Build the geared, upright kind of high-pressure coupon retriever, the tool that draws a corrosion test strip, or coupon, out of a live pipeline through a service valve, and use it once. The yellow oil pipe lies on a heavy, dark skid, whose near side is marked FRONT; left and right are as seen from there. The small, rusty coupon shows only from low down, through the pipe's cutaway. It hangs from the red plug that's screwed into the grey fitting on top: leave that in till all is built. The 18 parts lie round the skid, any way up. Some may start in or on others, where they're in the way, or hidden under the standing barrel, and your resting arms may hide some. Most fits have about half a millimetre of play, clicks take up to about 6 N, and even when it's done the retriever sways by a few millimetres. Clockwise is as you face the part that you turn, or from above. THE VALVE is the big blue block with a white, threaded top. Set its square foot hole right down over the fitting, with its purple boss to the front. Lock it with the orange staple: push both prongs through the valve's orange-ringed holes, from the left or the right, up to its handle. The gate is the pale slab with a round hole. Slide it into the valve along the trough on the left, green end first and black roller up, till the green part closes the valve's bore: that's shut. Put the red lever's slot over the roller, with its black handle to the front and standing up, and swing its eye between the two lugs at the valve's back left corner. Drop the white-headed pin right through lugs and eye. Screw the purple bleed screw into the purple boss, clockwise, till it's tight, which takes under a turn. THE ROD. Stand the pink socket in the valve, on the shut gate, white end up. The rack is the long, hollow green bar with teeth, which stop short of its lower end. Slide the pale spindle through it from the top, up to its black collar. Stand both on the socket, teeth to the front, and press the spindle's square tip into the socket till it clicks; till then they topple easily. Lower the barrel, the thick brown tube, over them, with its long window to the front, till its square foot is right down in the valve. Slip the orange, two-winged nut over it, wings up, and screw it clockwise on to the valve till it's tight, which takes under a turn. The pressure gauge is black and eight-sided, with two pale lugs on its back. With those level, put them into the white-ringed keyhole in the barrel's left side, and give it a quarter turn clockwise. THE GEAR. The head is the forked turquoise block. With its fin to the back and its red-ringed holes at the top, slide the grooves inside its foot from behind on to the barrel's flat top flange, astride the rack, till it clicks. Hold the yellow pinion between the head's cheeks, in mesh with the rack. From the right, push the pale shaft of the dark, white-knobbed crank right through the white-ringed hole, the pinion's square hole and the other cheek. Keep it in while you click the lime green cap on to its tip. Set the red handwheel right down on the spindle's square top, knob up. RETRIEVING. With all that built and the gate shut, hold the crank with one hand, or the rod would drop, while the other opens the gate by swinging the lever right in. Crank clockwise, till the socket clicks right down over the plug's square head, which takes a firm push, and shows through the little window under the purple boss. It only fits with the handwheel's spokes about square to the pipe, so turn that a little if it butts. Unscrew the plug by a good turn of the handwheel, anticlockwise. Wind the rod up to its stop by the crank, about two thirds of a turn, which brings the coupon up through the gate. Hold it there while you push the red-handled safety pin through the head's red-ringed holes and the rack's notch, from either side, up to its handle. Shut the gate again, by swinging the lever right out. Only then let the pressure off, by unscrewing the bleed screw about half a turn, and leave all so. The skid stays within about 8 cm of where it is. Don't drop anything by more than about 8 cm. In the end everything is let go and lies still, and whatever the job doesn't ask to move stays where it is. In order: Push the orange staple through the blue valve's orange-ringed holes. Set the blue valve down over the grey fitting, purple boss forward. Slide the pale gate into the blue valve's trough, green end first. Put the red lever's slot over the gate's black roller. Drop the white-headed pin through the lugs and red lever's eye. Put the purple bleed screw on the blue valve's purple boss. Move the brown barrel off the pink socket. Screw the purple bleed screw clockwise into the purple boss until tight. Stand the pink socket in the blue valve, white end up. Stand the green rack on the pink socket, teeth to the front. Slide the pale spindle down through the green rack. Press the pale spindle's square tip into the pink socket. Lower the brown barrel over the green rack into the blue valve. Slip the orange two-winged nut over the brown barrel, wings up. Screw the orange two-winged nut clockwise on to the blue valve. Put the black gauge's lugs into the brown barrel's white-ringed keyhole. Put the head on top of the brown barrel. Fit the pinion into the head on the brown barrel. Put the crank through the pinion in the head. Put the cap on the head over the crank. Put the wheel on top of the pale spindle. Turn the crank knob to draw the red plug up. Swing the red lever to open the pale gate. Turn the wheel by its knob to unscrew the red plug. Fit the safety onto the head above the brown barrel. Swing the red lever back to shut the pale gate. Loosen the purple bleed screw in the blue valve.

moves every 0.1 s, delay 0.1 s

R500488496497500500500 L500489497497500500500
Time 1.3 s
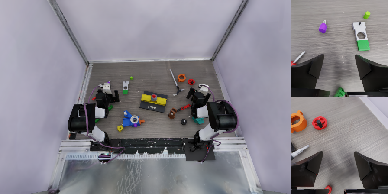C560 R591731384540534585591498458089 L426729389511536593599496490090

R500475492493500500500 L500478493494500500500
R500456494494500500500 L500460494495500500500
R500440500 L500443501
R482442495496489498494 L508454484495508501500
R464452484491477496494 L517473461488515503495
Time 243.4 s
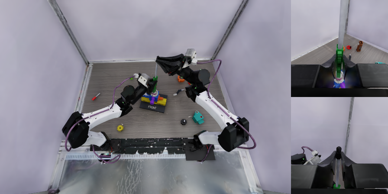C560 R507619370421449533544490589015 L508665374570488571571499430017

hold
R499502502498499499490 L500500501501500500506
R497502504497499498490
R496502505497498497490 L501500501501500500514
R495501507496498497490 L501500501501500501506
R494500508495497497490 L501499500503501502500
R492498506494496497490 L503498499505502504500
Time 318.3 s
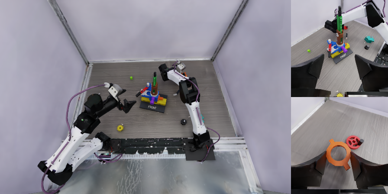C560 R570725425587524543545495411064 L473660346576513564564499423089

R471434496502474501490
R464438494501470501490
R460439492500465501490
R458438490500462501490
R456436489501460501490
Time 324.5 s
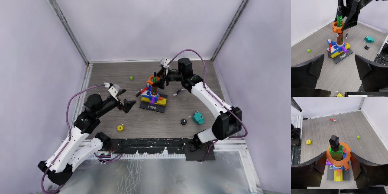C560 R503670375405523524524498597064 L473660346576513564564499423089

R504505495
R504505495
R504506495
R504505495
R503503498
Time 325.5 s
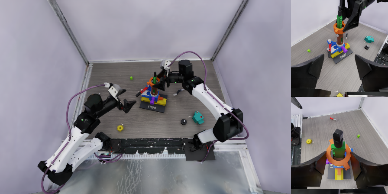C560 R504671373406523524524497597064 L473660346576513564564499423089

hold
R500505501
R500509501500500502490
R499513500
R499514500
R499509501
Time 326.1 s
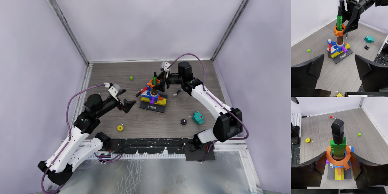C560 R504676373406524524525498597064 L473660346576513564564499423089

R499505501
R499504501
R499504501
R499505500
R499506500
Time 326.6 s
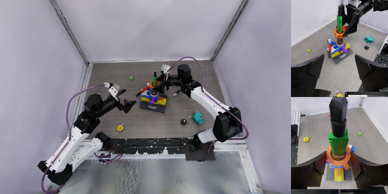C560 R504679373406523525525497597064 L473660346576513564564499423089

R499507500498500501490
R499504500
hold
hold
hold
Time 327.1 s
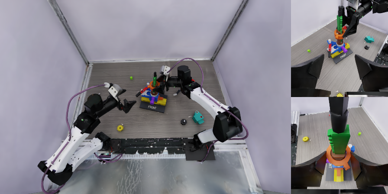C560 R504681373406522525525496597064 L473660346576513564564499423089

R499508501499500501490
R499515501
R499522502
R498525502
R498527503
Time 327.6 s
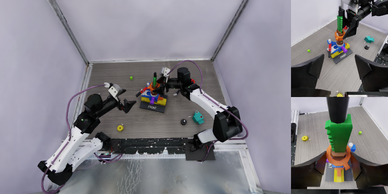C560 R504685373406522525525496597064 L473660346576513564564499423089

R498527502
R499521502
R498517502
R498514502
R499514501
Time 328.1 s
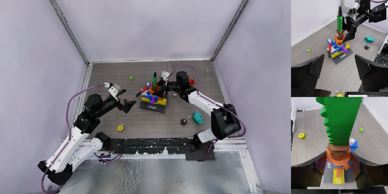C560 R504693373406522525525496597064 L473660346576513564564499423089

R499514501
R499513501
R499510501
R499511501
R499511500497499500490
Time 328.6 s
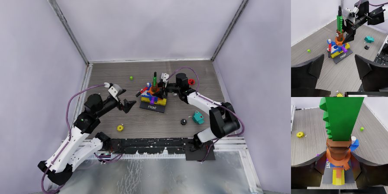C560 R504696373406521526525495597064 L473660346576513564564499423089

R499512500497499500490
R499511500497499500490
R499508500497499500490
R499506500
R499505500
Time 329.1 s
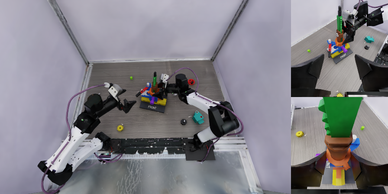C560 R504698374406522525525496597064 L473660346576513564564499423089

R499505500
R499505500
R499504499
R499504499
R499504499
R500504500
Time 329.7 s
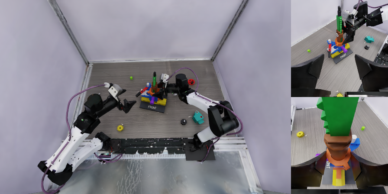C560 R504698374405521525524497597064 L473660346576513564564499423089

R500504500
R501503500
R501503500
R501503501
R501503501
R501503501
R501502501
R501502500
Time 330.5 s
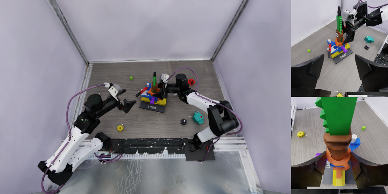C560 R504698374405521524524498597064 L473660346576513564564499423089

hold
hold
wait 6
R501498504500509500490 L493508509501503502500
R502499508501517500490 L487517519501506504500
R502499508501522500490 L479524526501505505500
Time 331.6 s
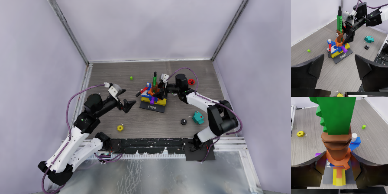C560 R504700374406522526526499596064 L472660347575513564565500424089

R502500508501524501490 L479530525500507505500
R503500509501521501490 L487526515500510504500
R503500508501520502490 L484521511501510502500
R503500508501521502490 L480518510502509501500
R504500508501520502490 L480517509502507500500
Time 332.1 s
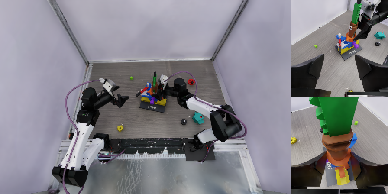C560 R504700374414524544545499589064 L460669358573517566567501426089

R505500508501522502490 L476519507502506499500
R505500508501522502490 L476519504502507498500
R505500507502519502490 L481515502502507499500
R506501507501519502490 L483513500501506499500
R506501507501518502490 L487512498501506498500
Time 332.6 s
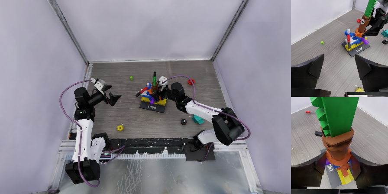C560 R504700375424524560562498579064 L448674363571516568569501428089

R506501507501518502490 L486512498501504498500
R506501507502516502490 L487512498500502498500
R506501506502519502490 L496510497500504499500
R506501506502522503490 L501508496499505499500
R507501506501525503490 L503507496499505499500
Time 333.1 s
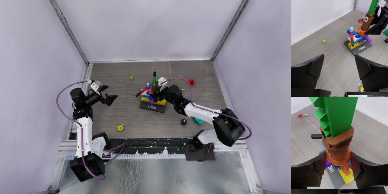C560 R504700375434524571573498568064 L443676364571514569569501428089

R507501506501526503490 L502508496499504499500
R507501506501526503490 L502507496499503499500
R506501505501527503490 L502507496499503499500
R506502506501527503490 L501506497
R506502505500527502490 L501504498
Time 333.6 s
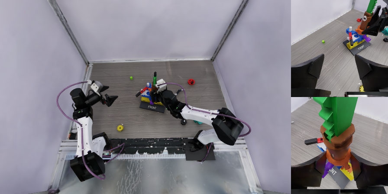C560 R505700375455523586588497547064 L443677363573514567567501426089

R506503505500527502490 L501503499
R507503504499527502490 L501502499
R507503503499527502490
R507504503499526502490
R507504502500526501490
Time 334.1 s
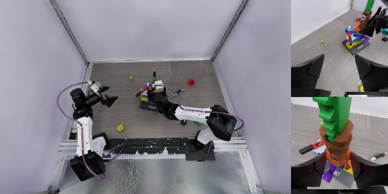C560 R506700376477523595597497524064 L443678363574514566566500425089

R507505502500526501490
R507505501500526501490
R508506500500526501490
R509506500500526501490
R509507499500526501490
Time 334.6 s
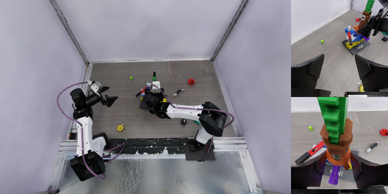C560 R506700376507523597600497494064 L443678363574514566566500425089

R506506500500522501490
R504504500501519502490
R501503501502516503490
R501503501502512503490
R502503501502515503490
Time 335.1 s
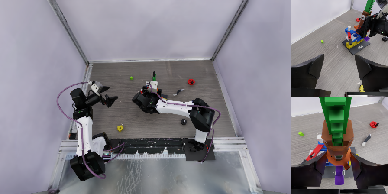C560 R507700376529524593596496471064 L443678363574514566566500425089

R502503501502518503490
R502503500502515502490
R502503500503510503490
R502502500504505504490
R501502501504503503490
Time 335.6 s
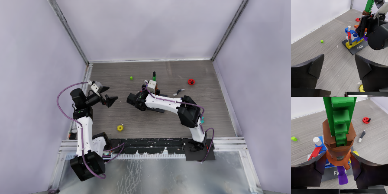C560 R507701376543525587590496457064 L443678363574514566566500425089

R499502502503502502490
R498502502
R498502502
R498502502
R499502502
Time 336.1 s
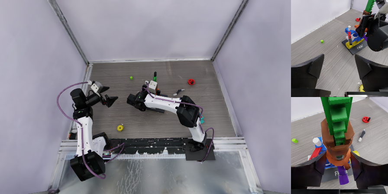C560 R508701376544524587589498455064 L443678363574514566566500425089

R498502501
R498502501
R498502500
R498502501
R498502500500500501516
R498502500500500501516
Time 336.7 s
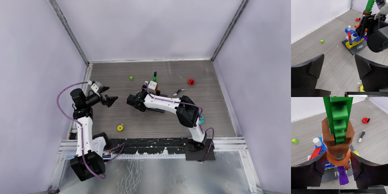C560 R508701376544523587589497455064 L443678363574514566566500425089

R498502500500500501516
R500498500
R502493499
R502493499
R502493499
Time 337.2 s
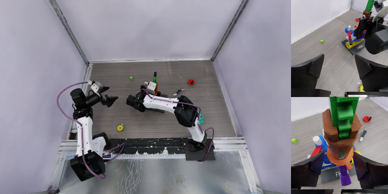C560 R507703376544523587589498455079 L443678363574514566566500425089

R500492497500498500500
R499492496500496501500
R499492495500495501500
R500493493500495500500
R498495492500494499500
R497498491499494498500
R497500489499493498500
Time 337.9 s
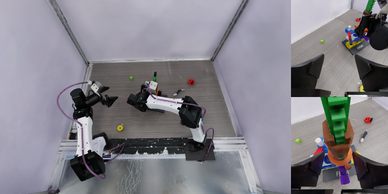C560 R507700376541523588591501458079 L443678363574514566566500425089

R496498490499493498500
R496497490499494499500
R496497491500494499500
R496498490500493499500
R497500488499493498500
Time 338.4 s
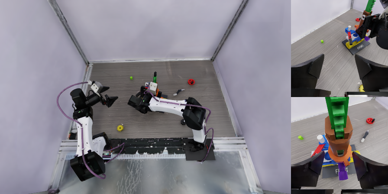C560 R506700373536523591593500463079 L443678363574514566566500425089

R495497488500491499500
R493495488500491500500
R495497487500489499500
R495496488500489500500
R496495483500483499500
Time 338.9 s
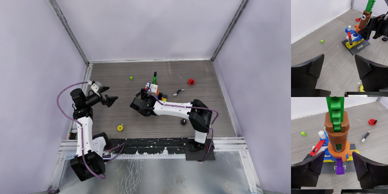C560 R505699370528523593596499471079 L443678363574514566566500425089

R495493478500478499500
R495491473501473500500 L511487501499495500490
R493486472502471501500 L523474502498491500490
R498488480502467501505 L535471499499490499482
R505493487502463499505 L537476496500488499489
